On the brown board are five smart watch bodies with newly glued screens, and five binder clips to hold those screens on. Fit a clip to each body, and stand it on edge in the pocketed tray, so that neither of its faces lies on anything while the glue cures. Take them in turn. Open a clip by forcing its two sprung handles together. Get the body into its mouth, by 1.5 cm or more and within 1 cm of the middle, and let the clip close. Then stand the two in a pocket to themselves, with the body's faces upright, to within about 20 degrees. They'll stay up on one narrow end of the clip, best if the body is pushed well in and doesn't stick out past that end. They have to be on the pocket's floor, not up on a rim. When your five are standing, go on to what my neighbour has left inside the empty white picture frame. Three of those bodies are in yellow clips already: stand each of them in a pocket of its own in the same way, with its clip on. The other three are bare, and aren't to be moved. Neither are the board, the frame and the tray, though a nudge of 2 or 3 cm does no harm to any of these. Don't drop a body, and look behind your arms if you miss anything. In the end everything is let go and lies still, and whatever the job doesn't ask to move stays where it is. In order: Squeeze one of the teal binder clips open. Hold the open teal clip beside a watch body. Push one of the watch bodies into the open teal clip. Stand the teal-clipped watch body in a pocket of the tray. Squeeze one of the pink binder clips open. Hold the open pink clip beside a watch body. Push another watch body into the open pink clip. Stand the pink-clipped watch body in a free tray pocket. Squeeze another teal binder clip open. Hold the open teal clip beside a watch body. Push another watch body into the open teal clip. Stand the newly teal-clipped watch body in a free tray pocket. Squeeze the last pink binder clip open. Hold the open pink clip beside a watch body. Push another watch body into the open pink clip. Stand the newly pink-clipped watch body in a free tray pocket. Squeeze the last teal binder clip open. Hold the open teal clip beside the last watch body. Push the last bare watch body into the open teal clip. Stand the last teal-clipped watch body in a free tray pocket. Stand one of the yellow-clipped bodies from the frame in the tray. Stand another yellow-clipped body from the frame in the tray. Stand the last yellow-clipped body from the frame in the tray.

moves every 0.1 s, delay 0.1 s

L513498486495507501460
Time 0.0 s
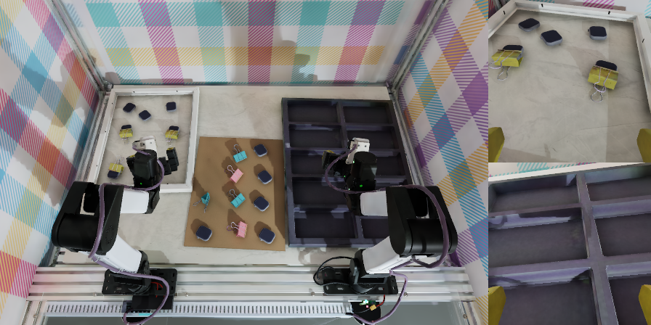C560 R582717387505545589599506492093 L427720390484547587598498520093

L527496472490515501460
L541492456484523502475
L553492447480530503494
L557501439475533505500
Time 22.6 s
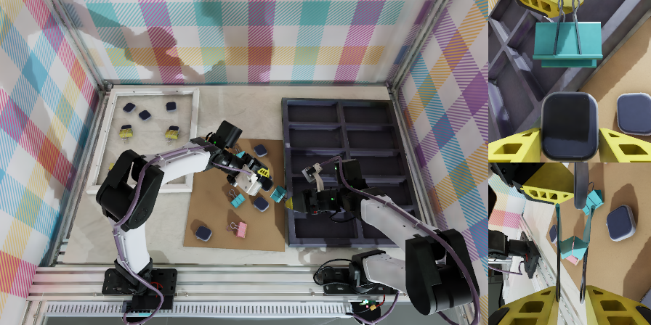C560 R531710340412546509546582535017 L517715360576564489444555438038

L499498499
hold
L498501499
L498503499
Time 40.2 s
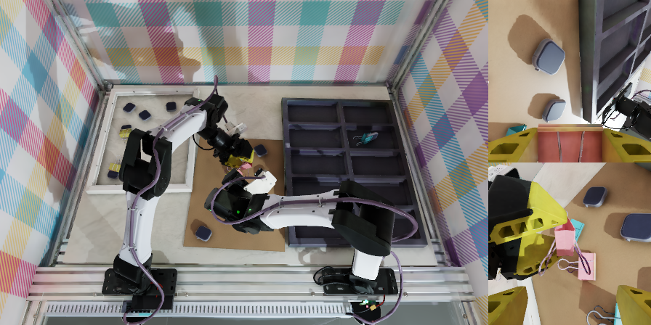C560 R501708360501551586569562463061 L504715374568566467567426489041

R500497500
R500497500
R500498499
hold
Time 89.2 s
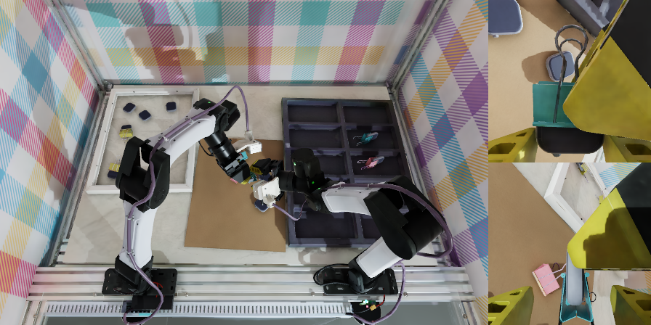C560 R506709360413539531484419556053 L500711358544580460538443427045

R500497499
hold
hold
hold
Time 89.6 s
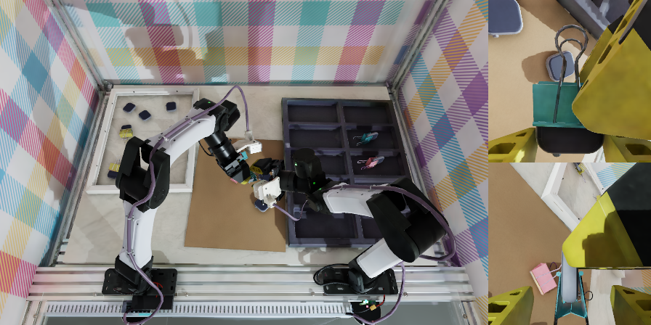C560 R506708360413538532485418555053 L500711358544580460538443427045

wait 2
R499500499500500500460
R499500499500500500460
R499500499500500500477
R499500499500500500489
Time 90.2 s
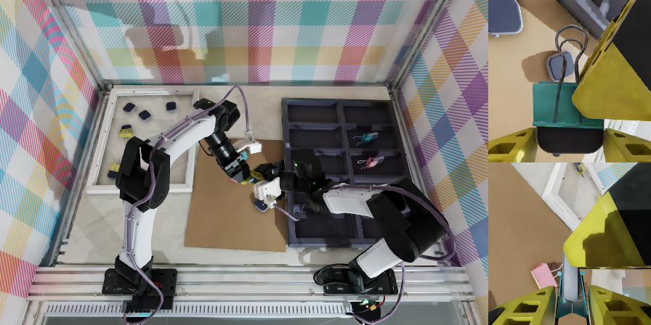C560 R506708360413538532485418556021 L500711358544580460538443427045

R499500499500500500489
R499500499500500500489
L500500500500500500532
L500500500500500500532
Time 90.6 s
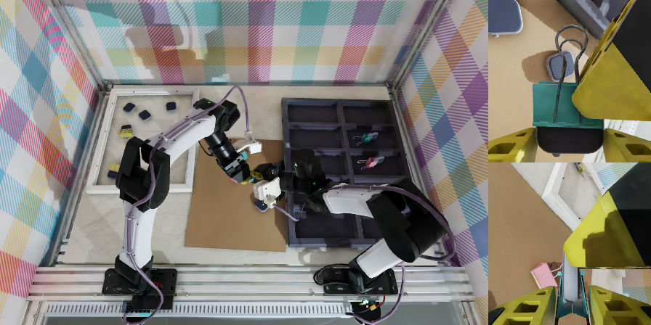C560 R506709359413538532485418556021 L500711358544580460538443427050

L500500500500500500520
R501498503
R501498503
R501498503
R501498503
R500498502
R500498502 L486490501
R500498501 L472480501
R516499502489512500490 L467479505506509504500
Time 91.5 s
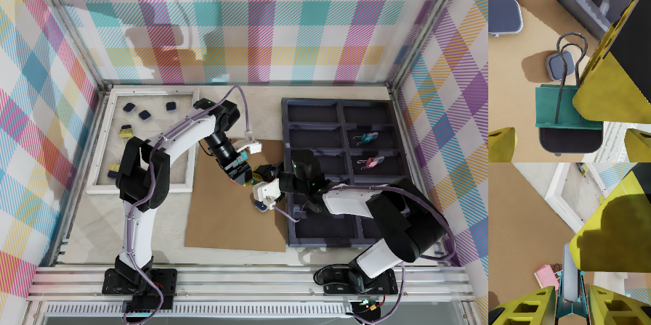C560 R505709359413539531484419556021 L499711358544580460539443428075

R532501503477525500490 L465481509514519508500
R547503503467537500490 L477495514525535515500
R555509503461544501490 L484514516530547522500
R559519502457549501490 L490529521533555529500
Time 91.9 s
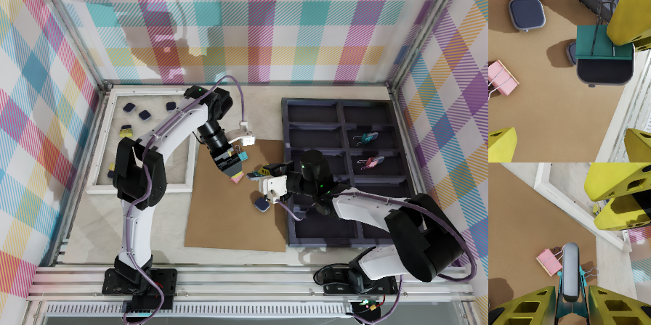C560 R513705360420543543500429571021 L493705365533589469528459413075

R562526500455552502490 L491536527534559533500
R565528499457554503490 L492533531532556533500
R566526498459556504490 L496527535531553530500
R566521499464558505490 L501523530526545525500
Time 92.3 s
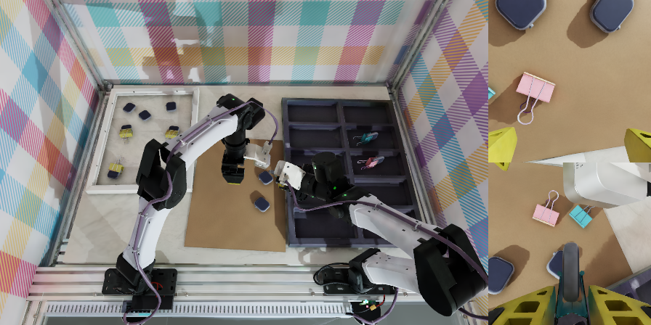C560 R530707360443559557542461582021 L495715369495599489482489402075

R565516500468559505490 L503521524521537522500
R565507502474561506490 L499515518514524516500
R565502503478563506490 L494512514508514511500
R566501502483564506490 L490509511505507508500
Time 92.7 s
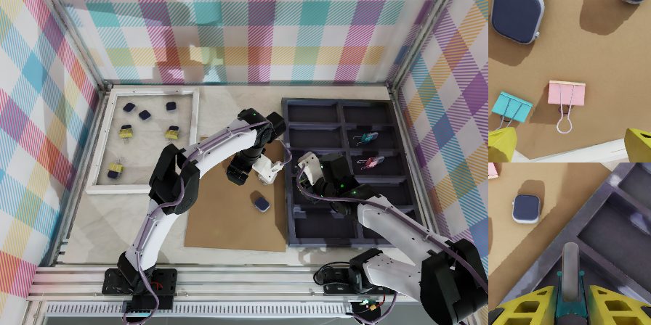C560 R548713360473576559584488553021 L499719373480597511450500413075

R567501501485564505490 L490507509504505506500
R569503499489565503490 L491507507503503505500
R569505499490565501490 L491507506502503505500
R570506497494565499490 L494504505502502503500
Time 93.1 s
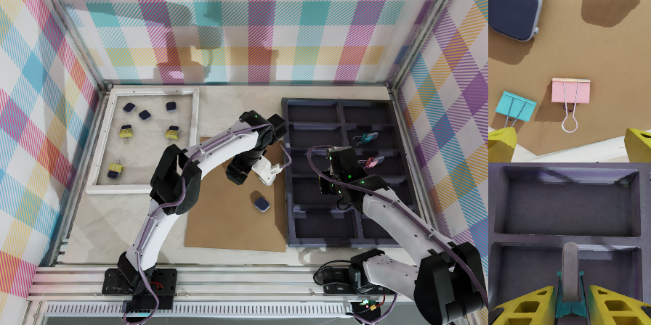C560 R567713361504583555600499494021 L498720375477596515447500415075

R571505497497565497490 L495503504
R572502496501565494490 L496502502
R572501496504565492490 L498500502
R571500495507562489490
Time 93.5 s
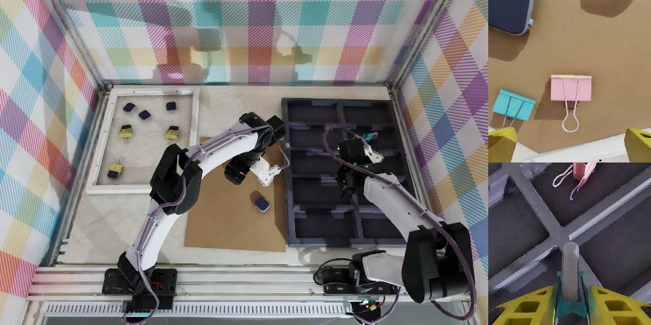C560 R587715362534585539576499435021 L497722376475595517445500416075

R569499494508558486490
R549497494506540487490
R529494494503523489490
R515493495500511491490
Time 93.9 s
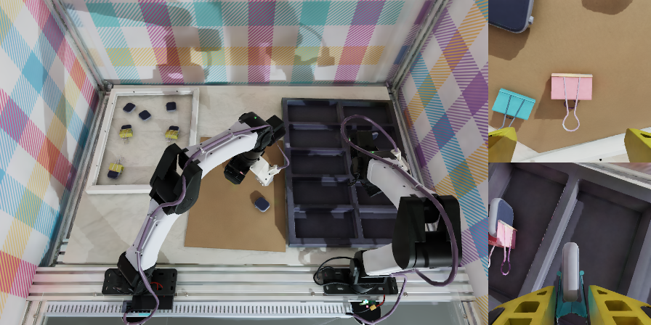C560 R604717361555580522534503406021 L496722376475595517445500416075

R510494495497506493490
R509495496496503493490
R508496495495502493490
R507498495495501494490
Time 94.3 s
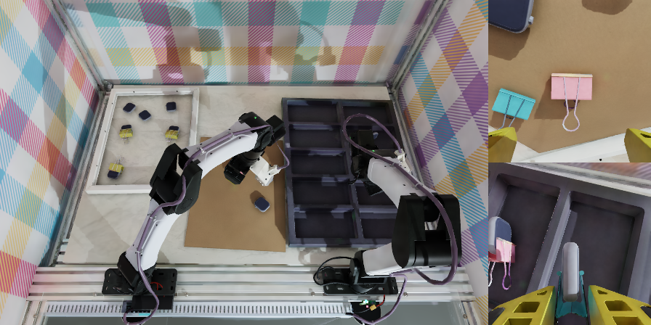C560 R606715361559578521527505404021 L496722376475595517445500416076

R505499495495501496490
R502499497497500498490
hold
hold
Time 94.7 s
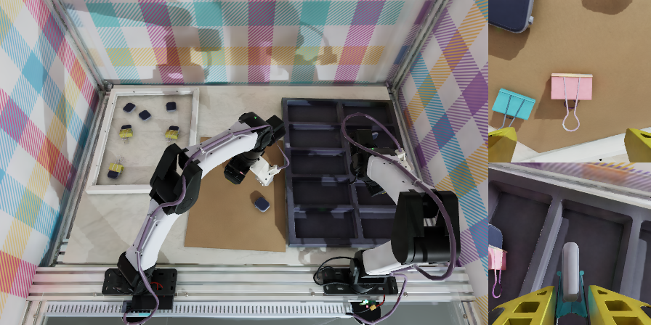C560 R607715360562576517526500404021 L496722376475595517445500416076

hold
hold
hold
hold
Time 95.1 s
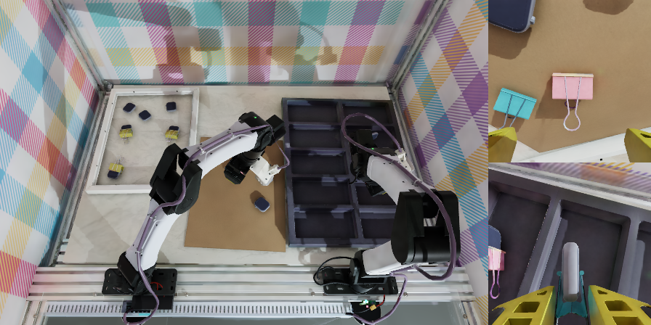C560 R607715360562576516526499404021 L497721376475595517445501416076

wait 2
R498513506502499500490 L504515503501499499500
R498525511505499501490 L508529506502499498500
R498536507503499501490 L501540504501499499500
R498541501500499500490 L492548498498498502500
R498532500 L490542496497498503500
R498523502 L494531499498499502500
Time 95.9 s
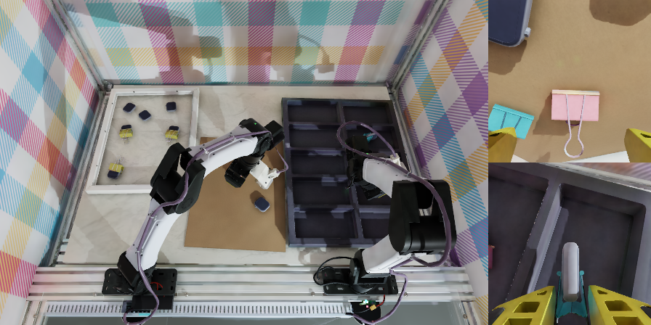C560 R607724360562577516527498404021 L496729376475595517446501416076

R499517501 L498523500
R500517498501500501490 L498522499498499502500
R500515496 L497520497498499503500
R500511496 L496518497497499503500
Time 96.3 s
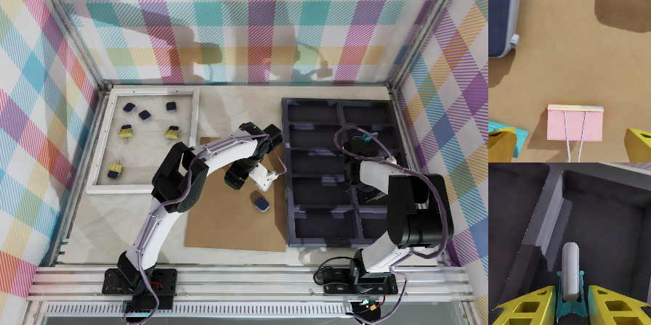C560 R607728361562576517527499404021 L496734377475595516446500416076

R500509496 L497512498
R500509496 L498509498
R500509495 L498508498
R500509495 L498508499
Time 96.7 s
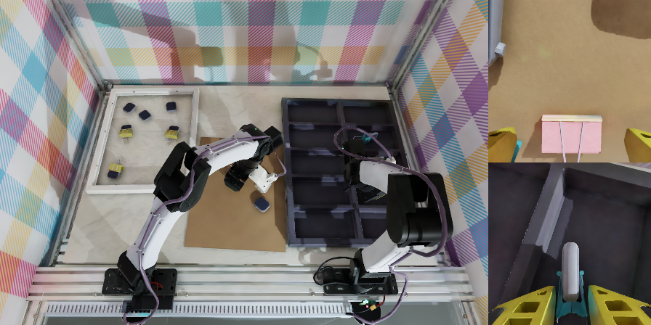C560 R607728361562576517527499404021 L495735376474595515446499416076

R500507496 L498508499
R500505498 L498506499
R499504499 L499503499
R499504499
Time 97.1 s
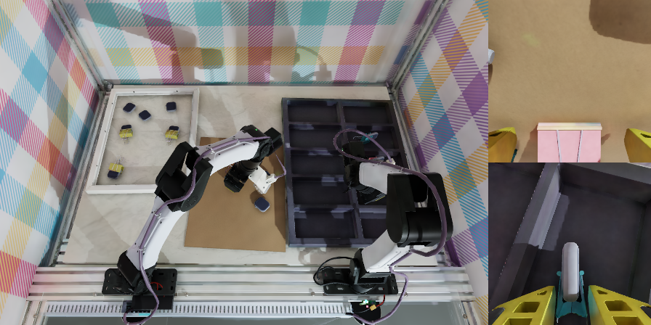C560 R607729361563576517527499404021 L495737376473595514447497415076

R499503499
R499503499
R499503499 L499501499
R499503500
R499504499
R499503499
R498504500
R499503500
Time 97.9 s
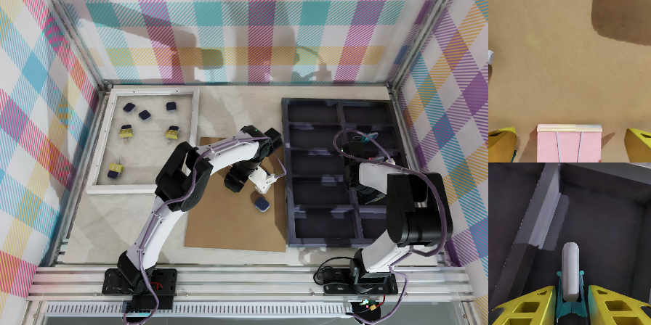C560 R607729361563576517527499404021 L495737376473595514447498415076

R499503500
R499504499500500501536 L500500500500501500474
R499503500500500501536 L500500500500501500474
R499503499500500501523 L500500500500501500480
L500499500501501500493
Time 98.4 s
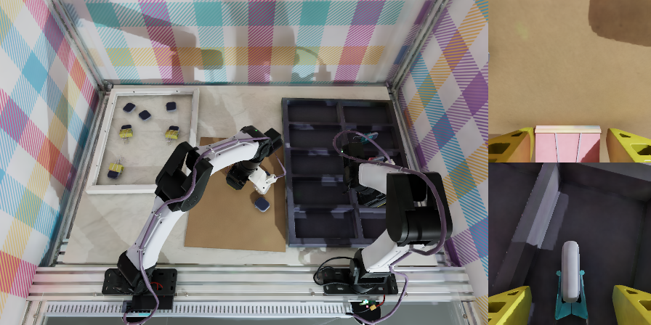C560 R607730360563576517527499404056 L495738376473595514447497415048

L501499500501501500490
L500500500500500500494
R495485499 L500499499500500499488
R492469498 L500499499500500499488
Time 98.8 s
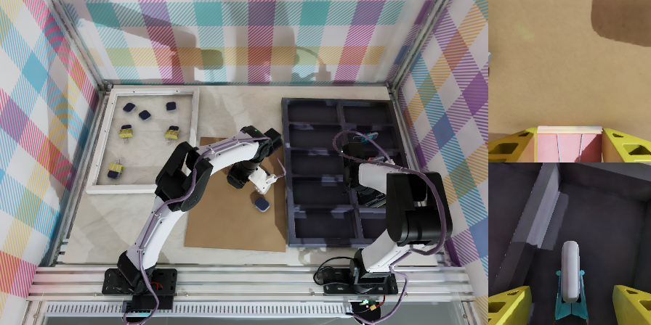C560 R607730360563576517527499404056 L495738376473595514447498415042

R483454498503498500506 L501483501502500498489
R476441499506495499506 L502466502503500497490
R455448499515488498500 L505449503503492493490
R440461495521482497500 L508432503502485489490
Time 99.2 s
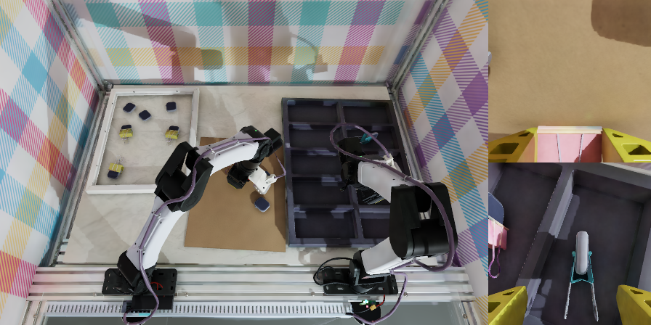C560 R600720361560576524533504406061 L495737376473595514447498415042

R430472492526479497500 L517433505501469480490
R431478491528481499500 L521444504499456474490
R432475498532483503500 L523459500494448471490
R431471504536484508500 L526469498490444469490
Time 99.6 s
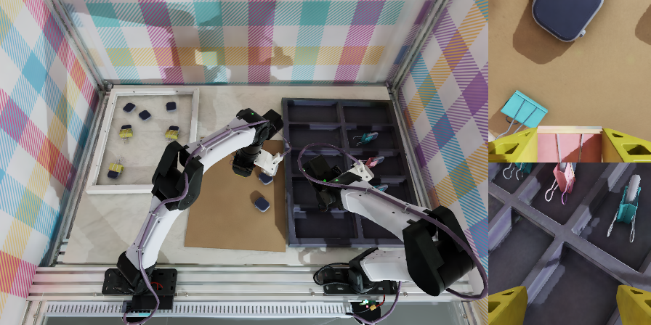C560 R574715358548569555560521422061 L500724380486598512473508404042

R429469506537485513500 L531470499487442468490
R428467507536485517500 L535471501484442467490
R424465508534485521500 L540467506482442467490
R422466508532485523500 L544467510480442466490
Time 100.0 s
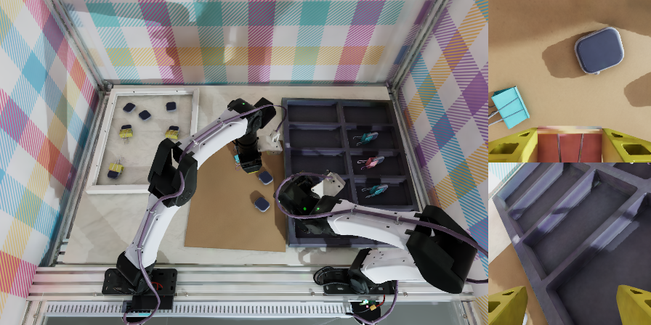C560 R550711358524553582572547449061 L505721379508600498529496404042

R425470512527486523500 L547466512477443466490
R430471516524487524500 L547469513473445466490
R451474527519492519500 L546470513471450469490
R468479534514495515500 L544471513471456471490
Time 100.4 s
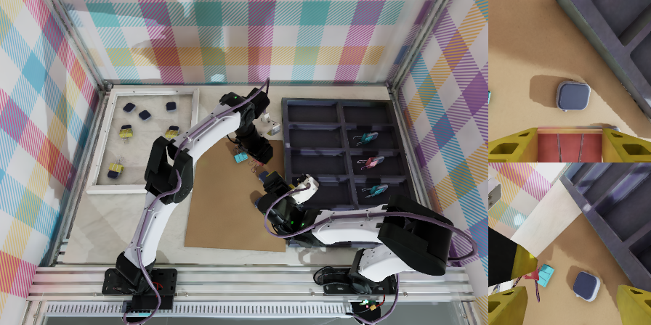C560 R528709361500536593569568473061 L515716381536593490570466438042

R482480526509497510500 L534476510479470478490
R488480517507498508500 L526482508487482484490
R487479508506497507500 L518487507494491489490
R488482505505498506500 L514490506497496491490
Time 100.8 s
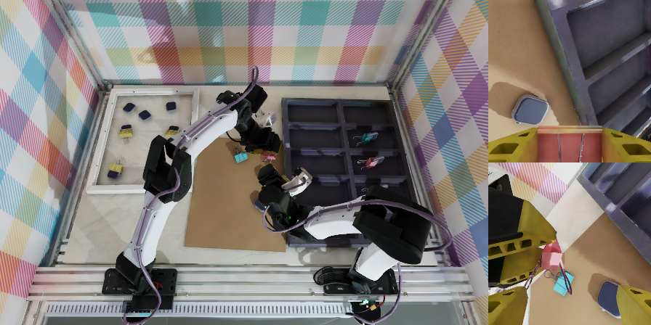C560 R525708367497530595565573479061 L522712382553584487578446469042

R490485504504498505500 L512491506499498493490
R492487504503499504500 L510493505499499494490
R493488503503499503500 L508494505500500495490
R494490503502500503500 L506493505501500496490
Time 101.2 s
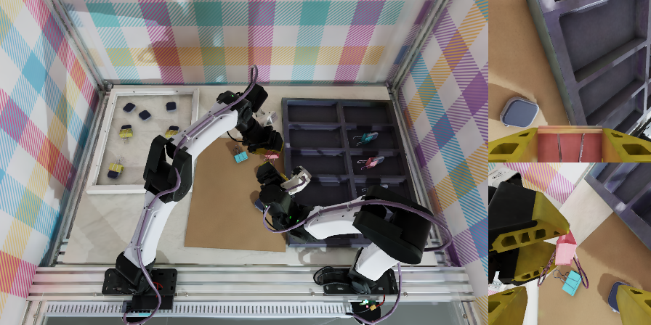C560 R523706368495528596563575482061 L524711382556581486577442474042

R496493502 L504493504502500497490
R498496501 L502495503
L501497501
L500498500
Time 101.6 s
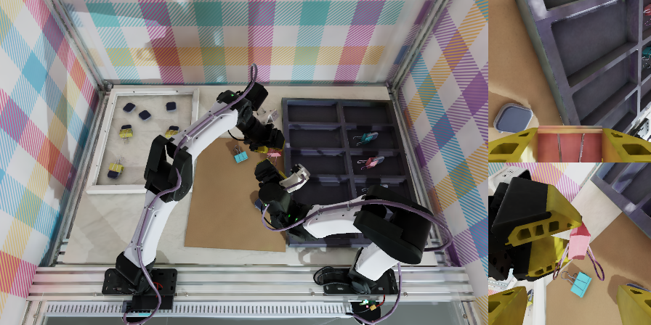C560 R522704368494526596561577483061 L525710383559580486575440473042

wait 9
R498505507500501503500
R495510515499502507500
R496512521499503506500
R499513523499503504500
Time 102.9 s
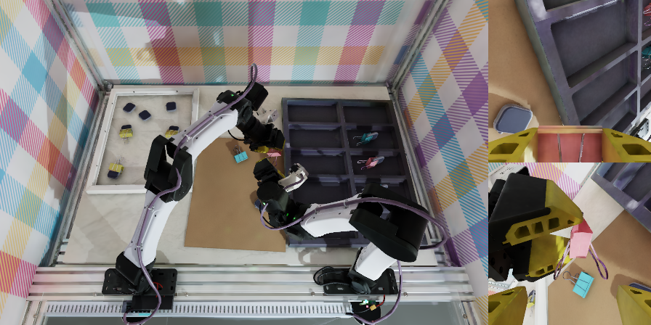C560 R521706370494527596559578482061 L525710383559580486575440473042

R501507515500502503500
R500503508
R499501504
R499501503
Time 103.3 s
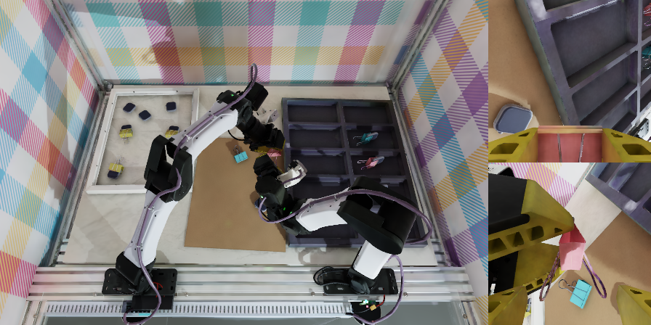C560 R521708374497527596558579480061 L525710383559580486575440473042

R499502503
R499502503
R500502503
R500502502
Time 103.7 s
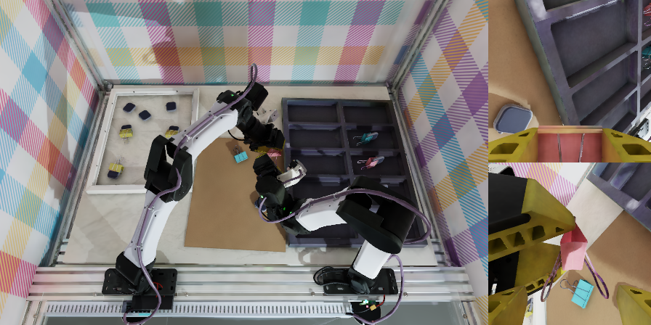C560 R521708375496527596557580480061 L525710383559580486575440473042

hold
hold
hold
hold
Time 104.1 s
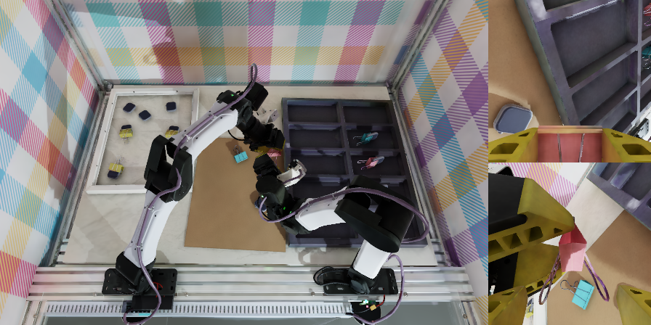C560 R521708375496527596556580480061 L525710383559580486575440473042

R500500500500500500477
R501500500500500500477
R500501500500500500488
R500499500
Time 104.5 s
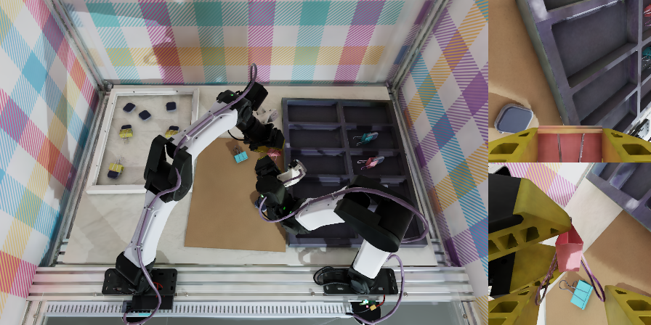C560 R521708375496527596557580480043 L525710384559580487575440473042

hold
hold
R500499499500499500460 L499500500500500500532
L500500500500500500532
R500500499500500500475 L499500499499501500520
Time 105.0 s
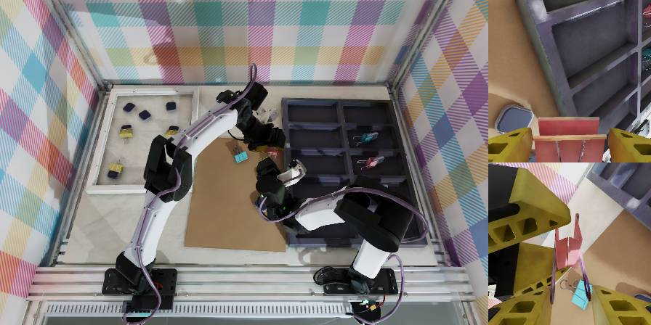C560 R521708375496527596556580480021 L525710384559580487575440473062

R501500499500500499485
R502500499500500499485
R502500499500500499485
L490486500
L480473502
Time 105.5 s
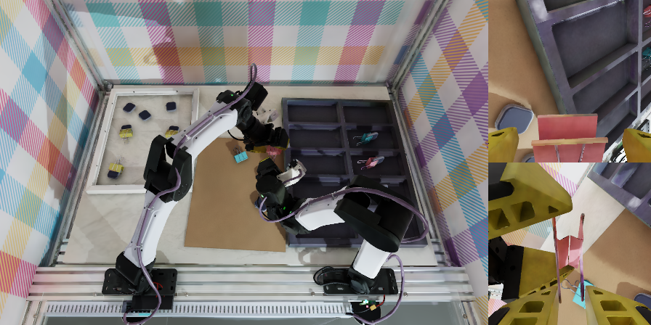C560 R521708375495527596556581480016 L525710384559580487575440473073

L473464503
L469459503
R504499489492490490490 L477470497
R506498478484480480490 L488482491498503500500
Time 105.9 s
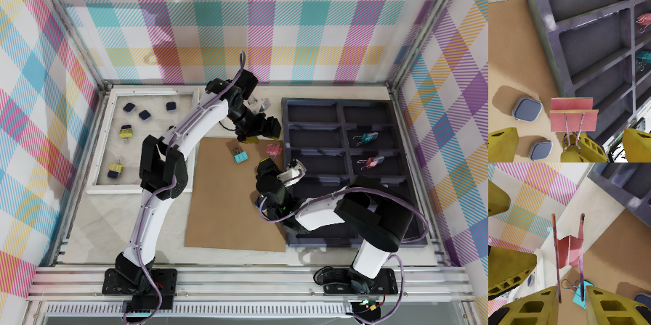C560 R521708375495527596557580480016 L518700388559580490576440473073

R509498466476468473490 L495494488497503500500
R510503458469461468490 L499498490497503500500
R510518449463453467490 L500498492497502499500
R508524443459448470490 L500498492498502499500
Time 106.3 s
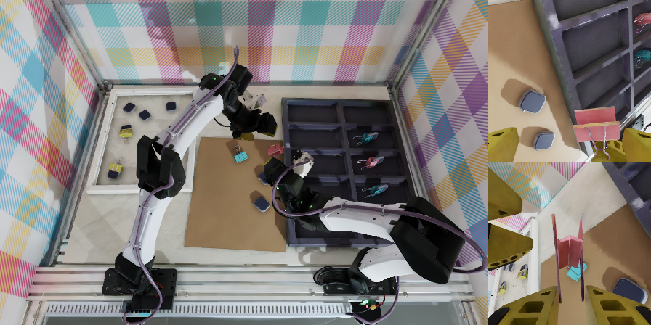C560 R524701368477544586574566486016 L515698388559580489576441474073

R507520435457444481490 L500508498513510504500
R507515428456442491490 L499518503528517510500
R506508421458442506490 L499532498537523516500
R503500416460444520490 L500540497543527519500
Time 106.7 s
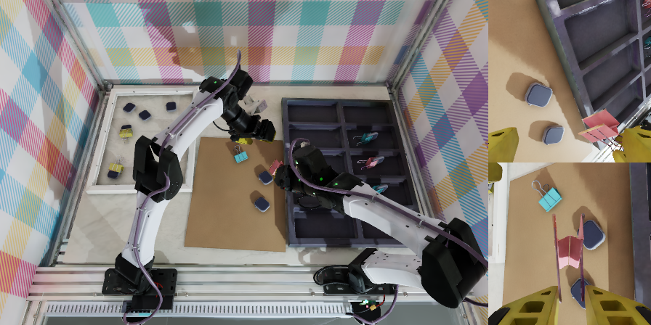C560 R528704358456576547587549502016 L514701383553584490575447461073

R500493418466452532490 L500544493542528520500
R496484423471460540490 L499544494540527520500
R491485442479472532490 L499538496534523517500
R491490457484481522490 L499533496528519514500
